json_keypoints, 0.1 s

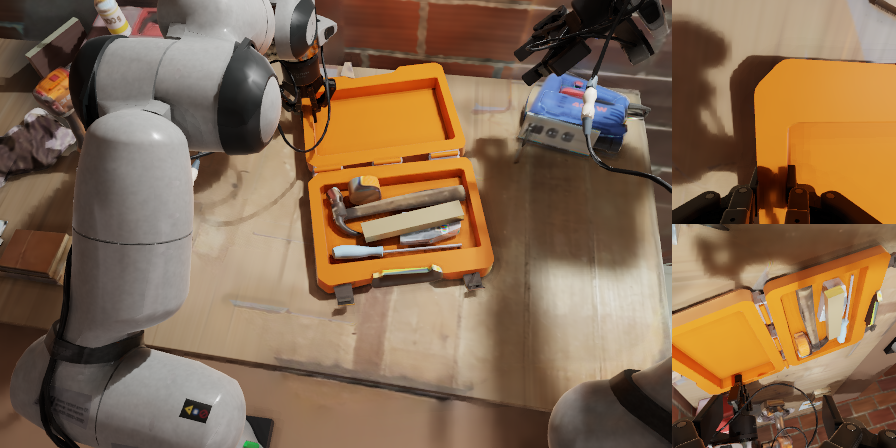R 632 -160 246, -24 70 -67, -96 -7 28, 83. L 687 242 34, -7 -2 -100, 24 -97 0, 23. Camera -107 -6 915, 51 14 -85, 15 -99 -8
{"right": {"points": [660.8, -244.3, 326.6, 681.4, -157.0, 231.6, 582.3, -163.8, 260.1]}, "left": {"points": [696.1, 243.8, 154.1, 692.5, 221.0, 34.4, 682.4, 262.6, 34.4]}}

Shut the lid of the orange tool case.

{"right": {"points": [679.2, -239.1, 327.3, 702.0, -148.7, 235.7, 602.8, -153.0, 265.3]}, "left": {"points": [685.0, 238.9, 182.5, 690.8, 230.1, 62.5, 685.9, 249.7, 62.5]}}
